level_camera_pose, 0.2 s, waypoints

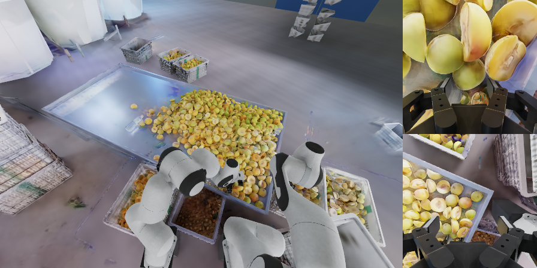R 455 828 363, -1 100 0, -5 0 -100, 85. L 222 1131 451, 8 100 -4, -6 -4 -100, 54. Camera 1545, 2 76 64, 100 -2 0
R614707341499600500495500400085 L556783363508600496494496400054

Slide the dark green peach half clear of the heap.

R614707341500600500495500400085 L556783363509600496494497400054
